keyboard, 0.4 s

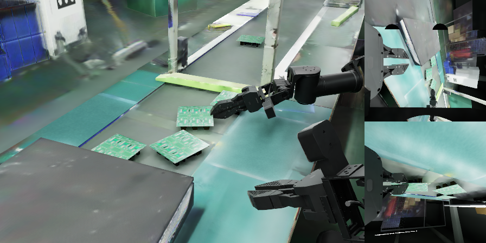R 114 635 1173, -90 43 6, -43 -90 0, 6. L 141 457 521, -52 58 62, 77 1 64, 18. Camera 664, 0 50 87, 100 1 0

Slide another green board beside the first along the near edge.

R> d20 s5 e5 x6
